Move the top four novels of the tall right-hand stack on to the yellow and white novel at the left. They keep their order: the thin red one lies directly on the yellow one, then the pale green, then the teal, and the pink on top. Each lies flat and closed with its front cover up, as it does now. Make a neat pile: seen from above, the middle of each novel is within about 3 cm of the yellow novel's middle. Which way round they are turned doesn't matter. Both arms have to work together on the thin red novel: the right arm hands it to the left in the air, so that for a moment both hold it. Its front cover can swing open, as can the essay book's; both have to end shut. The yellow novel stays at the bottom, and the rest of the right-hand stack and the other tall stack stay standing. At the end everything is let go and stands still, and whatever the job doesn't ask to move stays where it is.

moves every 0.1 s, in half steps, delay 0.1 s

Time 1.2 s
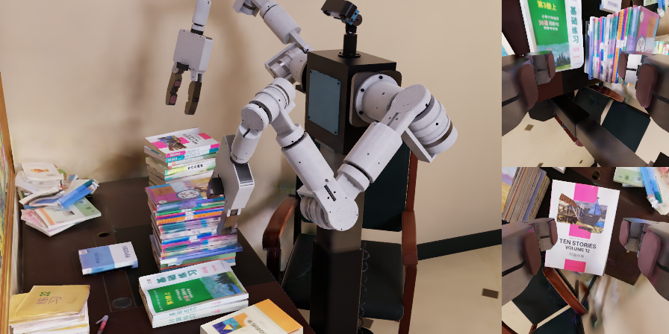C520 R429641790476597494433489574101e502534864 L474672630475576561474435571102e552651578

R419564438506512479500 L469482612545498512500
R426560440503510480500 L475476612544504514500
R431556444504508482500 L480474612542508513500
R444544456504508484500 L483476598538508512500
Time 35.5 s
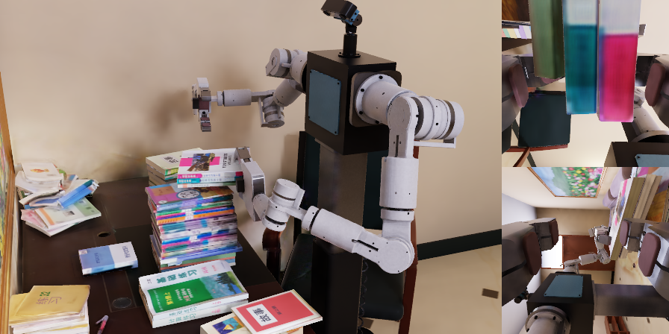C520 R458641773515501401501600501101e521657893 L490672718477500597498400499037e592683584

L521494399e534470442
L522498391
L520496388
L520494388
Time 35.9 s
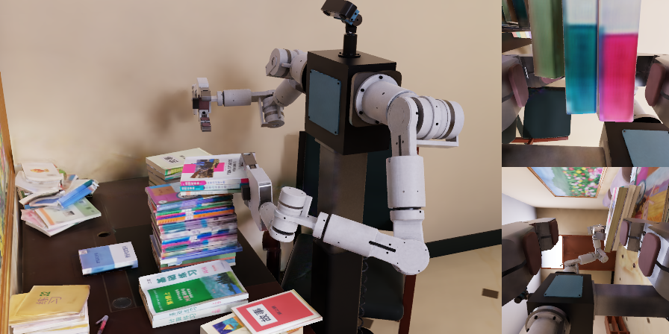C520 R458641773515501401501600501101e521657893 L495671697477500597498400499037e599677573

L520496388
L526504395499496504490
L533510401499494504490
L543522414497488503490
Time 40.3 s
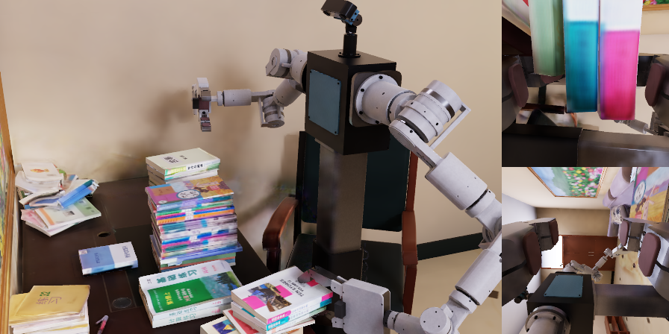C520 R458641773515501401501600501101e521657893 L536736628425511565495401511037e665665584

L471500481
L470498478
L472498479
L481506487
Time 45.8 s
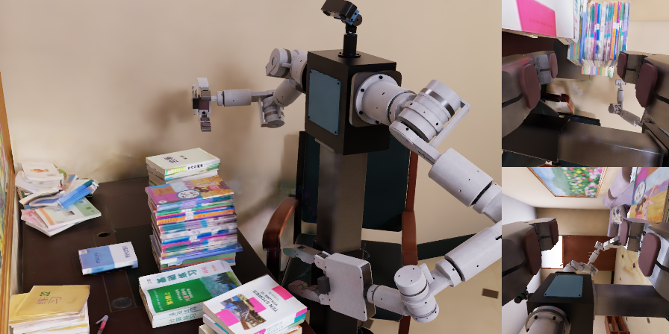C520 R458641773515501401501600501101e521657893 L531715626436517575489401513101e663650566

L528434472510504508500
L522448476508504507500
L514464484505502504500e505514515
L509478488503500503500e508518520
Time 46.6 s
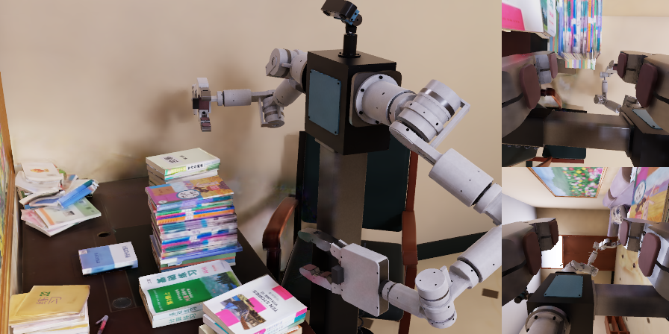C520 R458641773515501401501600501101e521657893 L538700620438507578496400505101e665650569

hold
hold
hold
hold
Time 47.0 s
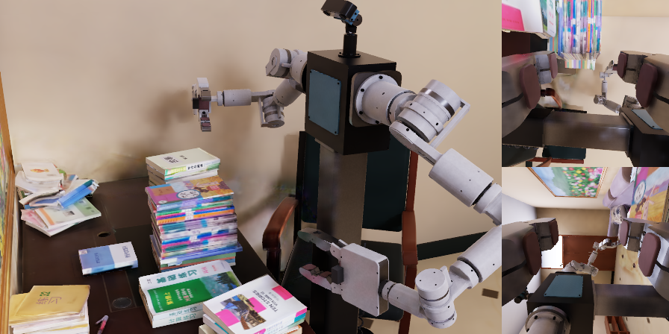C520 R458641773515501401501600501101e521657893 L538699620438507578496400505101e665650569

hold
hold
hold
hold
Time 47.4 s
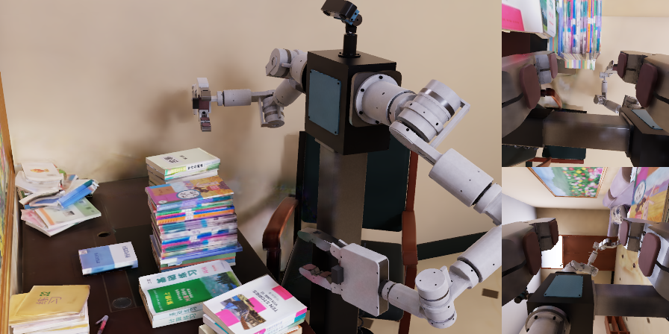C520 R458641773515501401501600501101e521657893 L538699620438507578496400505101e665650569

hold
hold
hold
hold
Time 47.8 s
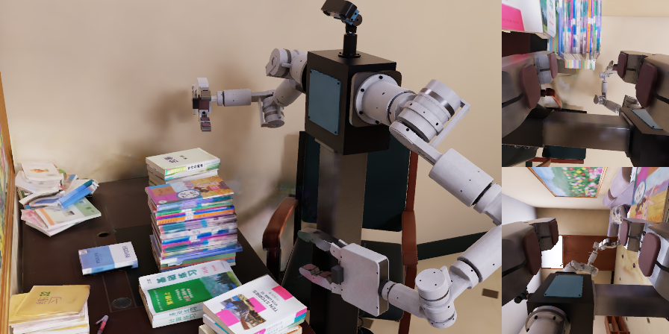C520 R458641773515501401501600501101e521657893 L538699620438507578496400505101e665650569

done
